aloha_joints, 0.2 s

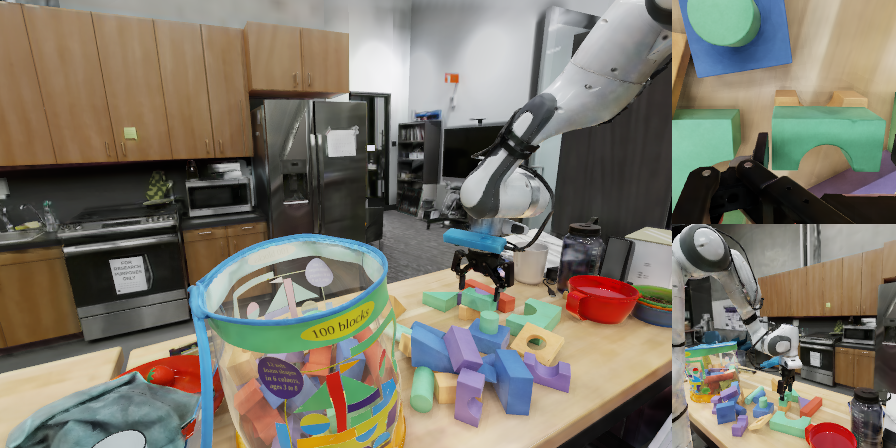R joints -31 6 17 -143 8 147 64, 455 -96 69, -1 10 -99, 99 10 0, 88. Camera 20 620 461, 81 -54 -24, -56 -83 -4
[-0.534, 0.101, 0.292, -2.492, 0.133, 2.571, 1.112, 1.00]

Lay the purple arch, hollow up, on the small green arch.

[-0.537, 0.030, 0.296, -2.494, 0.161, 2.499, 1.099, 1.00]
